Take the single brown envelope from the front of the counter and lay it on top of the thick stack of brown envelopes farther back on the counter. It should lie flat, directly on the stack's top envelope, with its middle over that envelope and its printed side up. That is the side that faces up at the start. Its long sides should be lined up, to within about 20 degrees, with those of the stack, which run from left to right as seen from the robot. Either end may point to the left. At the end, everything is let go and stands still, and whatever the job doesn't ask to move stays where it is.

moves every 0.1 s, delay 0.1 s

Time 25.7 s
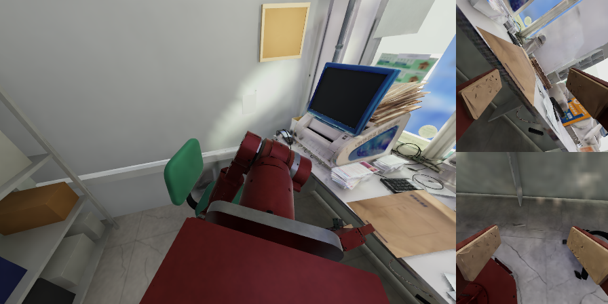C534 R597683163569569520528499404074e476646141 L609643325596499529514414451074e479633340 E603542

E193486
E193486
E236494
E307499
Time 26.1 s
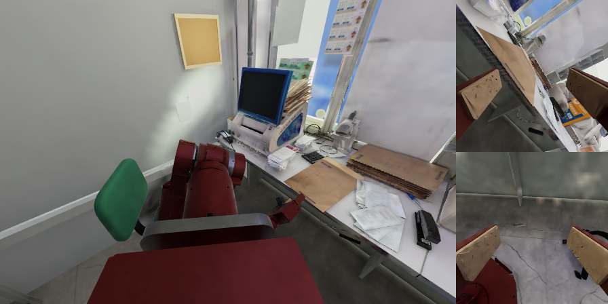C534 R620683209556569545563499423074e518646141 L568643363576499564532414460074e442633326 E577540

E379499
E450500
E490500
hold
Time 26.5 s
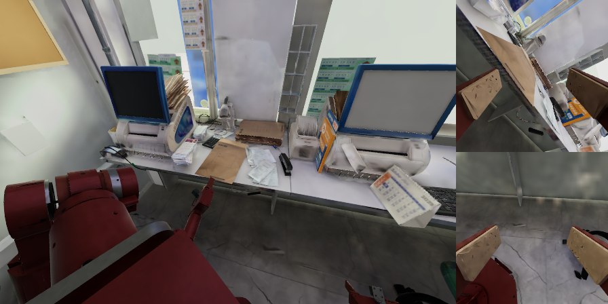C537 R609681287516569570598499479074e571644170 L472641375520499598550414489074e397632268 E548540

hold
L503502499499500498500e503502502
L512509498496499493500e508507510
L523517498494498488500e515514523
L531523497493498485500e520517533
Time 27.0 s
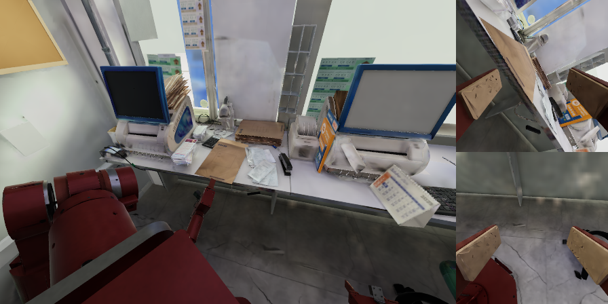C537 R609681287516569570598499479074e571644171 L477645374518502598541409495074e400634273 E548540

L534527497492497483500e525518540
L532528498493496483500e530517546
L527525501495494485500e532513549
L519521506498492488500e535510550
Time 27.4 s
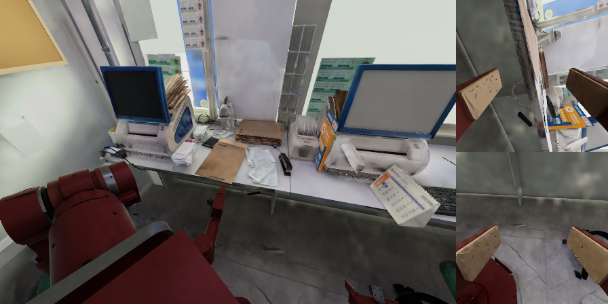C537 R609681287516569570598499479074e571644171 L490657373513508599516401506074e410640291 E548540

L510514511501491490500e533505547
L503508515504491492500e530501544
L497502516506492494500e525498537
L495498514506493496500e519497527
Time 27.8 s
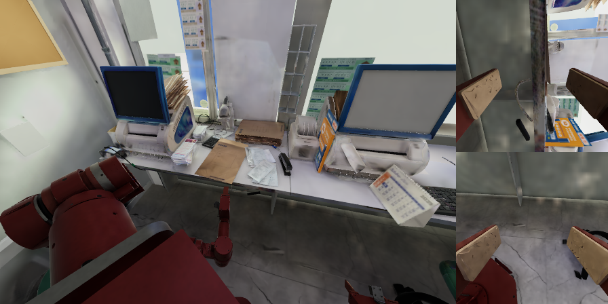C537 R609681287516569570598499479074e571644171 L491662378501503600502400503074e421642308 E548540

L496497509504495497500e512498516
L499498504e505499506
hold
hold
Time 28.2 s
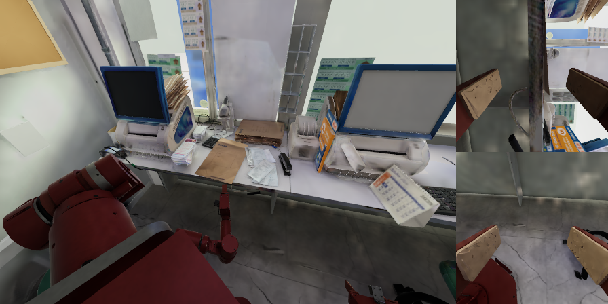C537 R609681287516569570598499479074e571644171 L490662380496499600500400499074e425641315 E548540

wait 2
L501500522e500497512
L502499563e500492533
L500495571e500490536
L499495534e499494518
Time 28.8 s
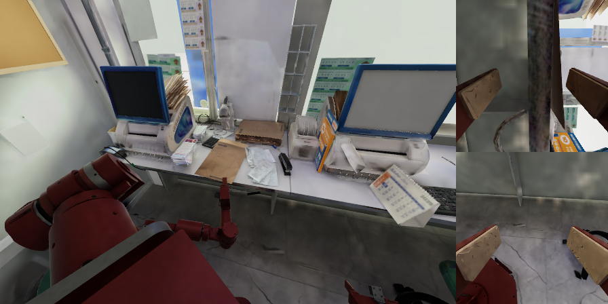C537 R609681287516569570598499479074e571644171 L489660401496499600500400499074e425639321 E548540

L499499507
hold
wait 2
L501500500500500500495
L500500500500500500495
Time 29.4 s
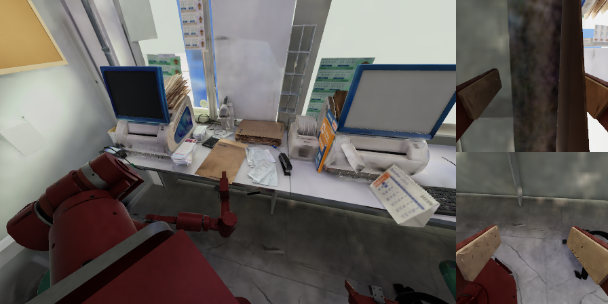C537 R609681287516569570598499479074e571644171 L489660402496499600500400499071e425638325 E548540

L500500500500500500494
L500500501500500500494
L500500500500500500494
L500499500500500500494
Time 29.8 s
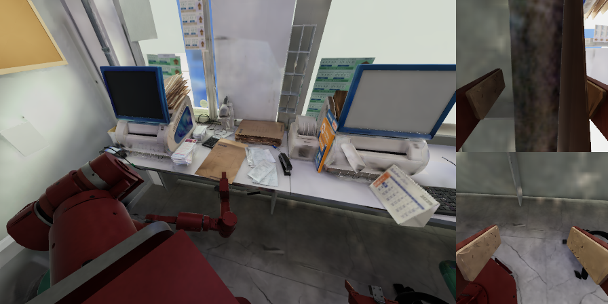C537 R609681287516569570598499479074e571644171 L489660402496499600500400499063e425638325 E548540

L501500500500500500494
L500500500500500500494
L500499500500500500494
L500500500500500500494
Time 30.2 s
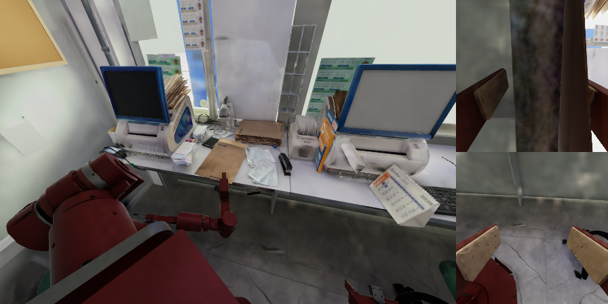C537 R609681287516569570598499479074e571644171 L489660402496499600500400499055e425638325 E548540

L500500500500500500494
L500500500500500500494
L500500500500500500494
L500500500500500500494
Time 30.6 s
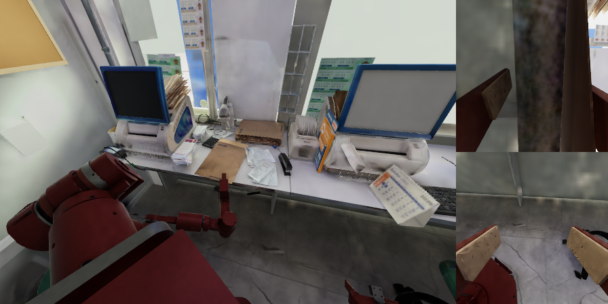C537 R609681287516569570598499479074e571644171 L489661402496499600500400499048e425638325 E548540

L501500500500500500494
L500499500500500500494
L500499500500500501494
L500499500500500500495
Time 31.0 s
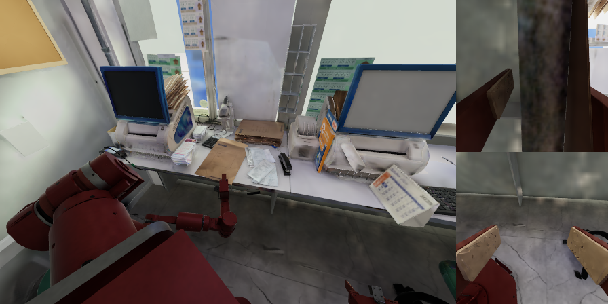C537 R609681287516569570598499479074e571644171 L489661402496500600500400500044e425638325 E548540

L500499500500500500495
L500500500500500500507
L500500499
L499499497
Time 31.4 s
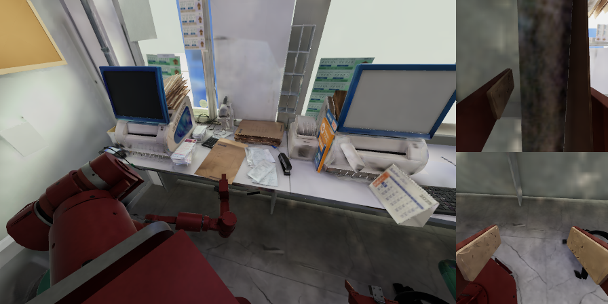C537 R609681287516569570598499479074e571644171 L489661402496500600500400500044e425638325 E548540

L499499496
L499500495
L500500500 B500500500
L500500500
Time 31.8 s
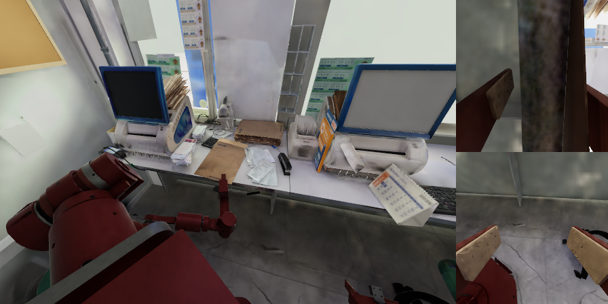C537 R609681287516569570598499479074e571644171 L488661401496500600500400500044e424638325 E548540

L503499496
L500500497
hold
hold
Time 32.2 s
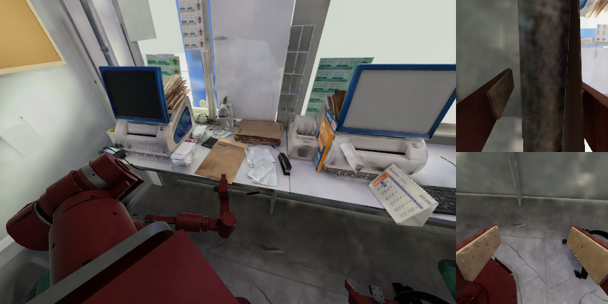C537 R609681287516569570598499479074e571644171 L488661402496500600500400500044e424638325 E548540

L500499498
L499499496
L499499495
L499500495
L499500496
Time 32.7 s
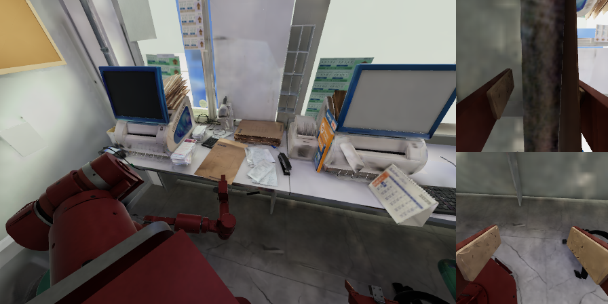C537 R609681287516569570598499479074e571644171 L488661400496500600500400500044e424638324 E548540

L499500496
L499500497
L499499498500499500500
L499499497
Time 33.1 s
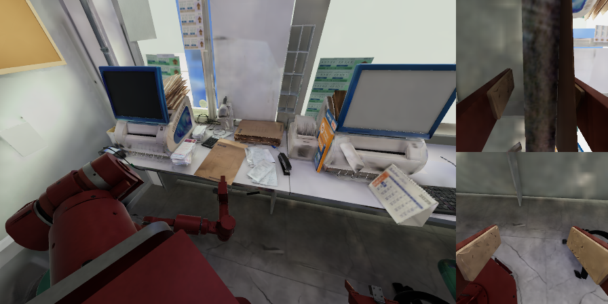C537 R609681287516569570598499479074e571644171 L487661399495500600500400500044e423639323 E548540

L500500497
L500500497
L499500497
L499500497
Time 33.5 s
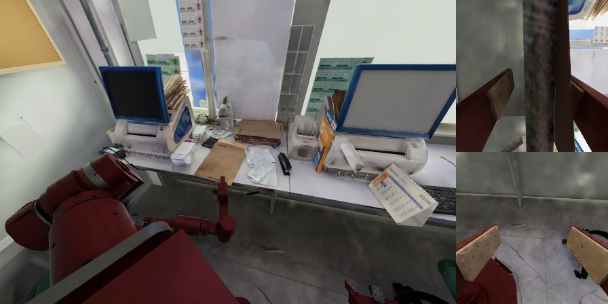C537 R609681287516569570598499479074e571644171 L487661397495500600500400500044e423639323 E548540

L499500497
L499499497
L499499497
L500500497500499501500
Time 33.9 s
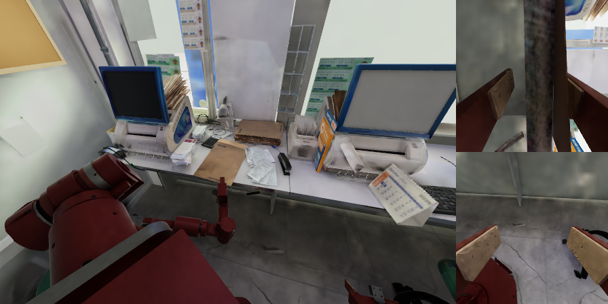C537 R609681287516569570598499479074e571644171 L487662396495500600500400500043e423639322 E548540

hold
hold
hold
hold
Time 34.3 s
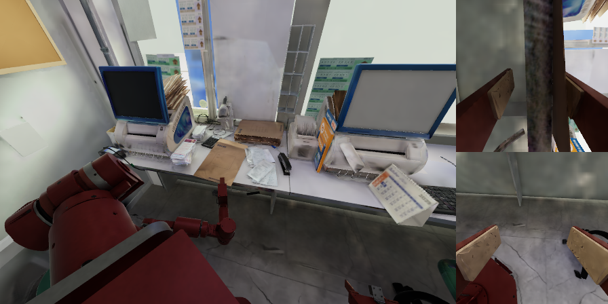C537 R609681287516569570598499479074e571644171 L486662396494500600501400500043e423639322 E548540

L500500500500500500531
L500500500500500500531
L500500500500500499508
hold
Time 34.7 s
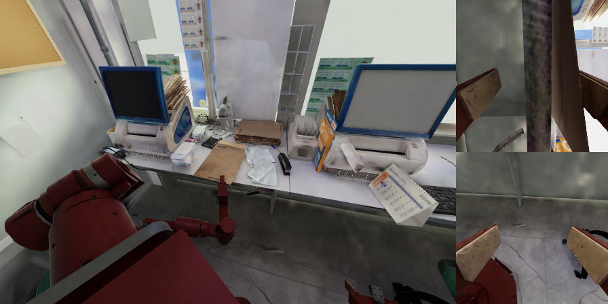C537 R609681287516569570598499479074e571644171 L487661396494500600501400500074e423639322 E548540

hold
hold
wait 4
L502500505e500499503
L505500514500502500500e501498508
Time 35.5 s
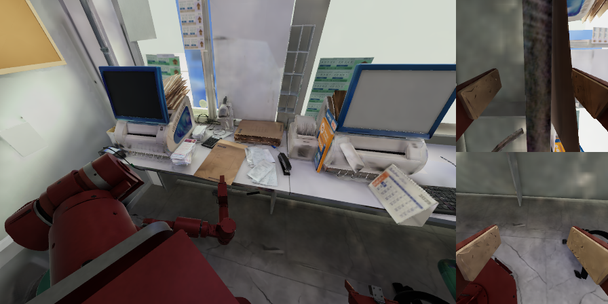C537 R609681287516569570598499479074e571644171 L487661396494499600500400499074e424639322 E548540

L505499515e500497508
L502500508e501499504
L501500502
hold
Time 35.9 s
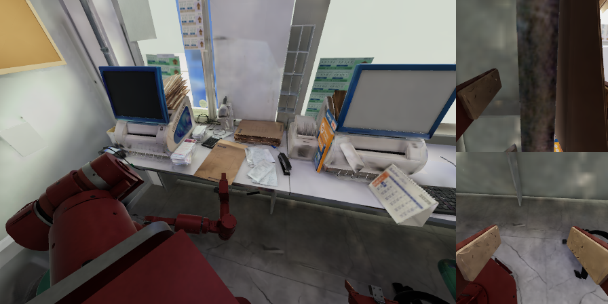C537 R609681287516569570598499479074e571644171 L489661400496499600500400499074e424639324 E548540

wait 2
L500500500500500500495
L499500500500500500495
L500500500500500500494
L500500500500500500494
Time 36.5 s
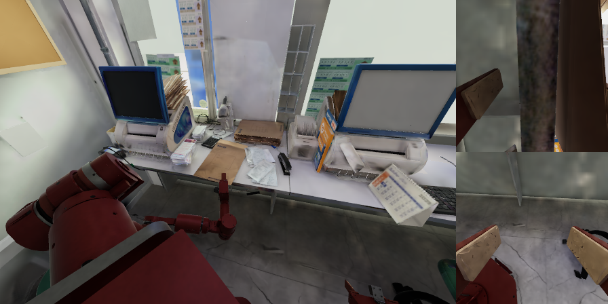C537 R609681287516569570598499479074e571644171 L489661400496499600500400499068e424639324 E548540

L500500500500500500494
L500500500500500500494
L500500500500500500494
L500499500500500500494
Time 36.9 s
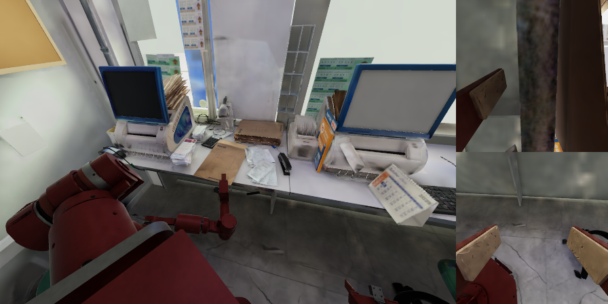C537 R609681287516569570598499479074e571644171 L489661400496499600500400499060e424639324 E548540

L500499500500500500494
L500500500500500500494
L500500500500500500494
L500500500500500500494
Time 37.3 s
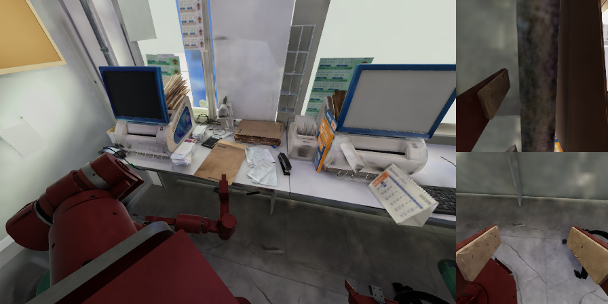C537 R609681287516569570598499479074e571644171 L489661400496499600500400499051e424639324 E548540

L500500500500500500494
L500500500500500500494
L500500500500500500494
L500500500500500500494
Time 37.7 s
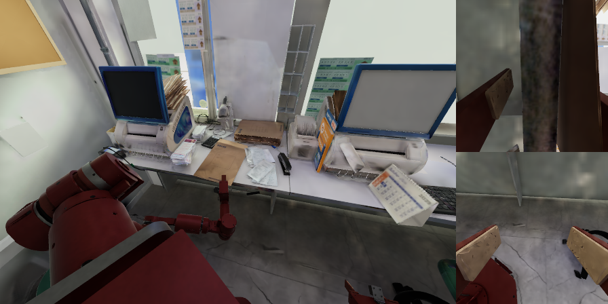C537 R609681287516569570598499479074e571644171 L489661400496500600500400500044e424639324 E548540

L500499500500500500494
L500499500500500500495
L500500500500500500495
L500500500500500500507
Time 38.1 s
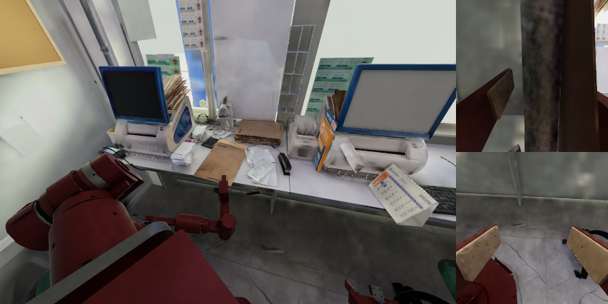C537 R609681287516569570598499479074e571644171 L489661400496500600500400500044e424639324 E548540

L499500499
L499500497
L498499496
L498499496
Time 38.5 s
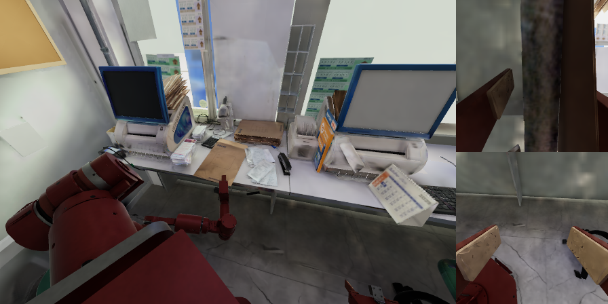C537 R609681287516569570598499479074e571644171 L489661400496500600500400500044e424639324 E548540

L500500500
L500500500
L503498499
L502500503
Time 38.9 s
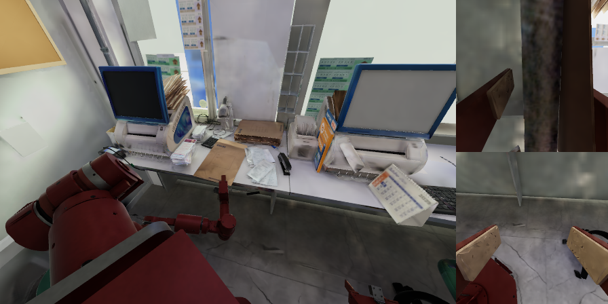C537 R609681287516569570598499479074e571644171 L488661400496500600500400500044e424639324 E548540

hold
hold
hold
hold
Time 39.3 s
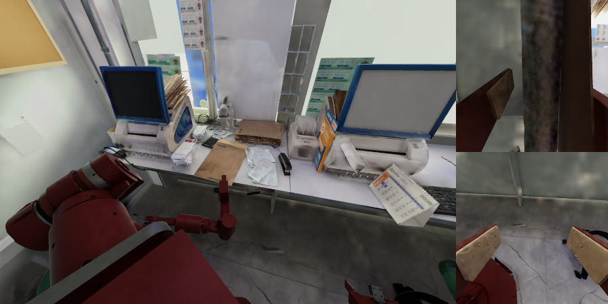C537 R609681287516569570598499479074e571644171 L489661400496500600500400500044e424639324 E548540

L499500498
L498500496
L498500495
L498499496
L498499496
L498500496
L499499498
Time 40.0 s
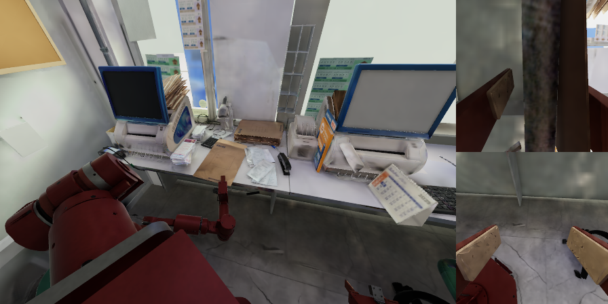C537 R609681287516569570598499479074e571644171 L487661399496500600500400500044e423639323 E548540

L499499498
L498499497501499500500
L498499497
L499499497
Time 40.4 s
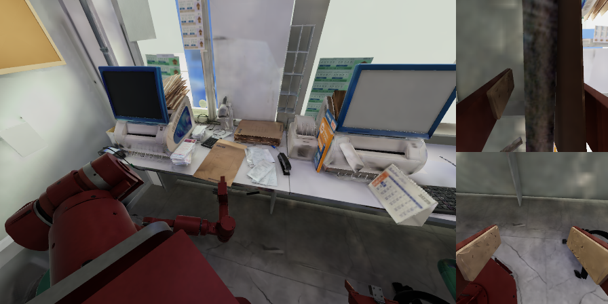C537 R609681287516569570598499479074e571644171 L487661398495500600500400500044e423639323 E548540

L499500497
L499499497
L498499497
L499499496
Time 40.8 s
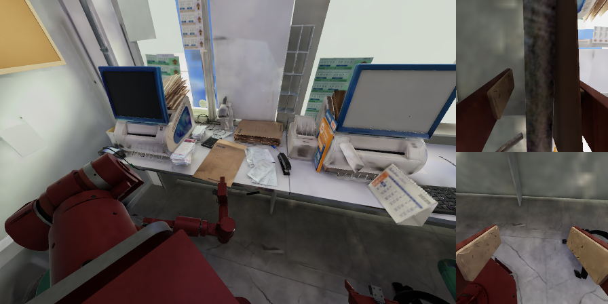C537 R609681287516569570598499479074e571644171 L487661397495500600500400500044e423639322 E548540

L499499497500499501500
L499499498
hold
hold
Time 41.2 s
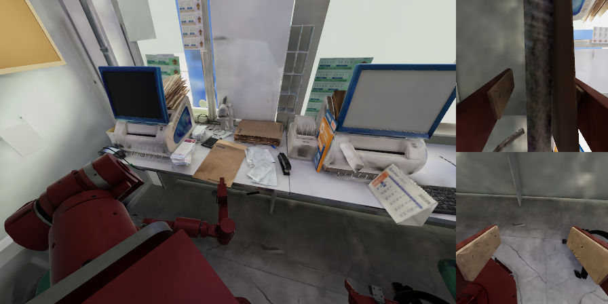C537 R609681287516569570598499479074e571644171 L486662396494500600501400500043e423639321 E548540

hold
hold
L500500500500500500514
L500500500500500500510
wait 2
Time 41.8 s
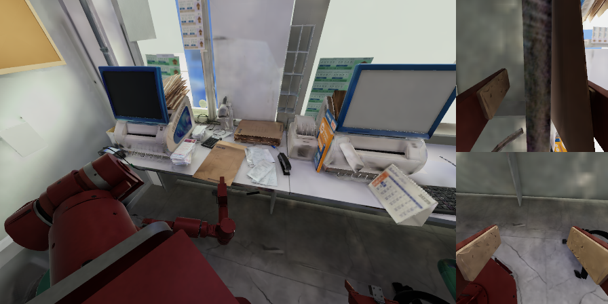C537 R609681287516569570598499479074e571644171 L486661396494499600501400500054e423639321 E548540

hold
hold
L503499496500497500508
L507498493500494500508
L509497493500494500500
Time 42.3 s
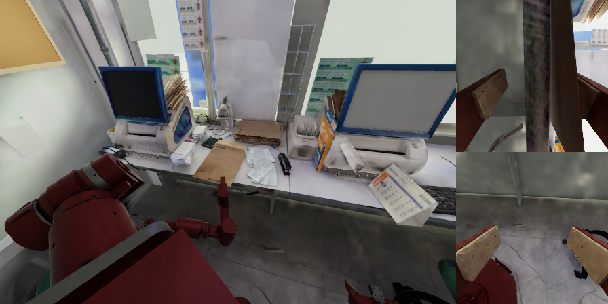C537 R609681287516569570598499479074e571644171 L488661394490500600501400500062e427640320 E548540

L508497494500494500500
L505498496500496499500
L505498496500497499489
L505498496500496500489
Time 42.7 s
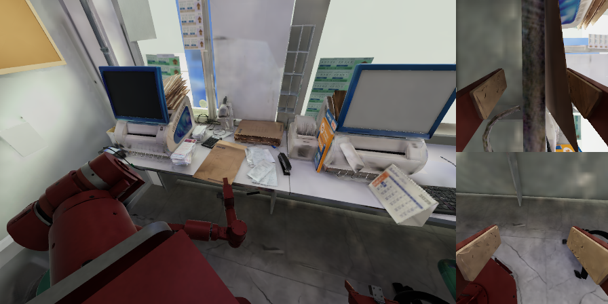C537 R609681287516569570598499479074e571644171 L491660392484500599500400500055e435640318 E548540

L506498496500496500500
L506498496500496500500
L505499496500497500500
L504499497500498500500
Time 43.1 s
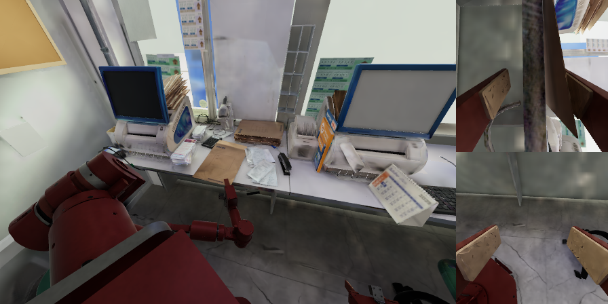C537 R609681287516569570598499479074e571644171 L492660390478500597501400500052e440640317 E548540

L504498497501498499500
L503499497500497500500
L502499498
L501497499500494500481
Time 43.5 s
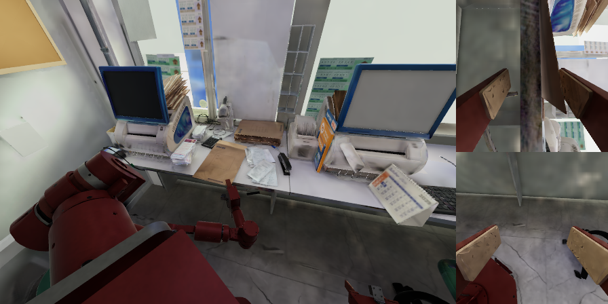C537 R609681287516569570598499479074e571644171 L494659389475500597501400500052e446639316 E548540

L499494500501488500481
L500493500500487499474
L501493500500487499478
L501494500500493500479
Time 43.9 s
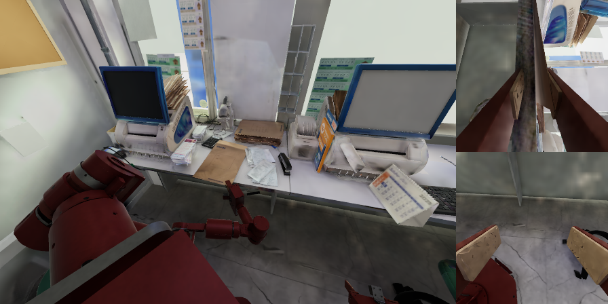C537 R609681287516569570598499479074e571644171 L493657389457499590501400499016e455637316 E548540

L502494500500498500485
L500498499
hold
hold
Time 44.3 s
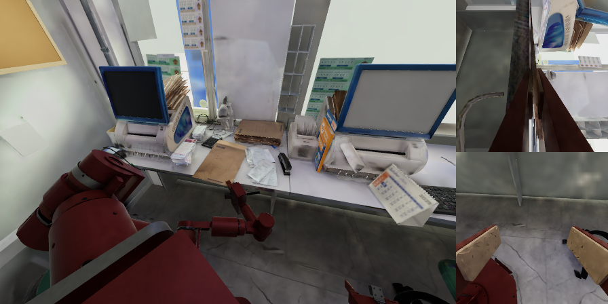C537 R609681287516569570598499479074e571644171 L494656389456499590500400499002e458636316 E548540

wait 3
L498498495
L495497489
L495499490500499499499
L496497491
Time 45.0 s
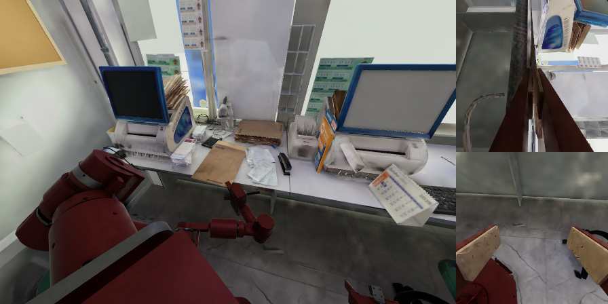C537 R609681287516569570598499479074e571644171 L493655386455499589500400499002e457637315 E548540

L496493490
L496494491
L497492494501499498499e498499506
L498488496502499497499e498498509
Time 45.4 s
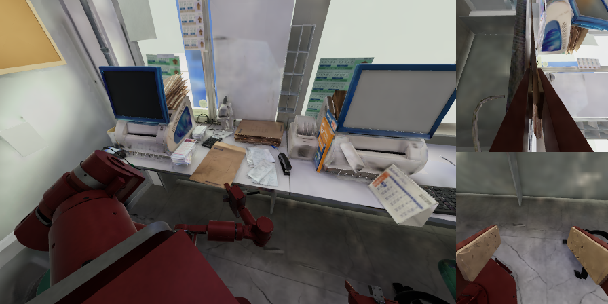C537 R609681287516569570598499479074e571644171 L491653381454500589500400500002e456637315 E548540

L499489498
L500490499
L500487500501500498499
L500488500
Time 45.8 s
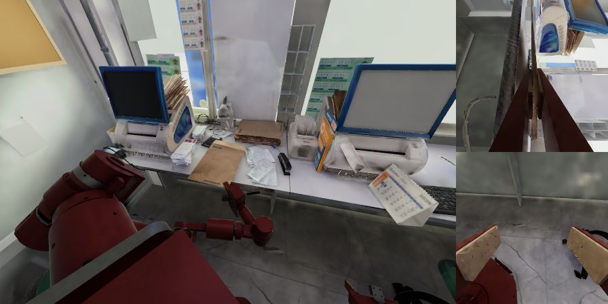C537 R609681287516569570598499479074e571644171 L491648381454500589498400499002e455637317 E548540

L500488500
L500487500501500498499
L500489500
L500488500
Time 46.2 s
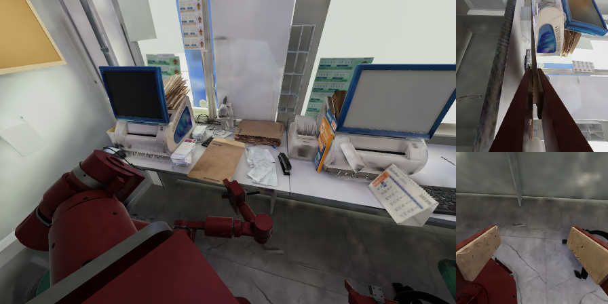C537 R609681287516569570598499479074e571644171 L491643381454500589497400498002e454637319 E548540

L500486500
L500489501
L500495501
hold
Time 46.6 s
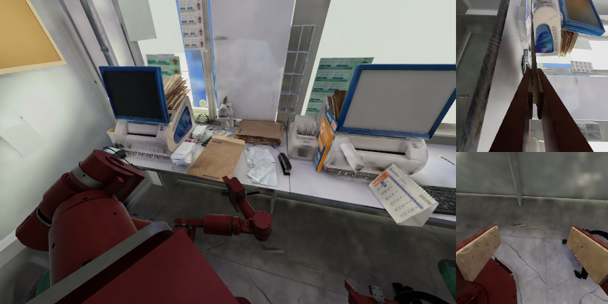C537 R609681287516569570598499479074e571644171 L491639381454500589497400498002e453636320 E548540

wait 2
L500496504500503499499
L499492509500505500499
L498491512501505501499
L499492510501504500499
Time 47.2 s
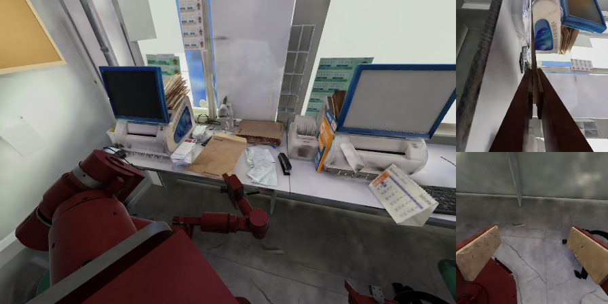C537 R609681287516569570598499479074e571644171 L491635384459499591496400497002e450637323 E548540

L499493510500505500499
L499494512499506501499
L498494512500505501499
L499494511500505500499
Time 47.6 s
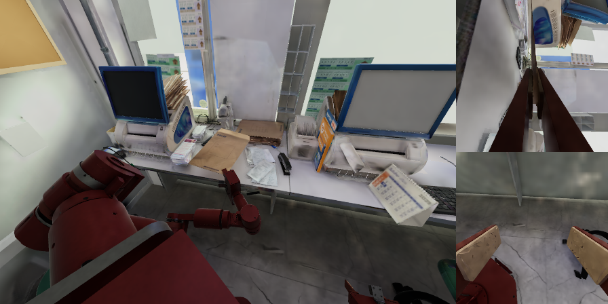C537 R609681287516569570598499479074e571644171 L490632389466499594497400497002e444637326 E548540

L499495511500506500499
L499495512500506500499
L499495513499506500499
L499495512499506500499
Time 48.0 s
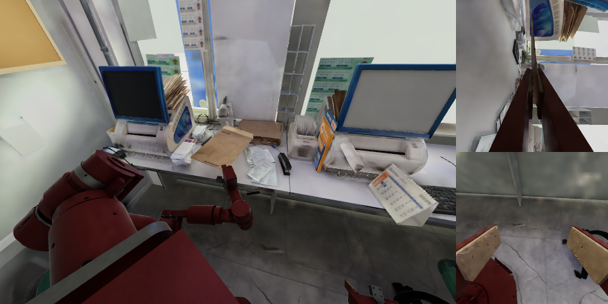C537 R609681287516569570598499479074e571644171 L490630394475499597497400498002e438636330 E548540

L498496512500506501499
L498496513500507501499
L499496513499507500499
L499496512499506500499
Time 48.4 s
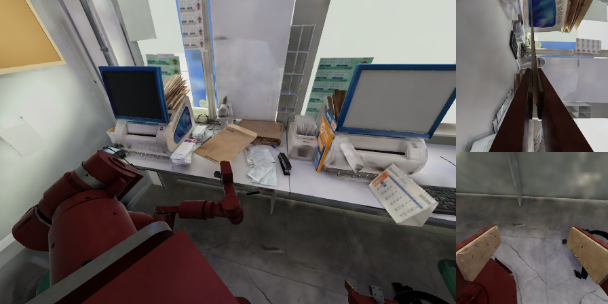C537 R609681287516569570598499479074e571644171 L489628399484500599497400500002e430635333 E548540

L499497512500506500499
L499497513500507500499
L499496514499508501499
L499497512499507501499
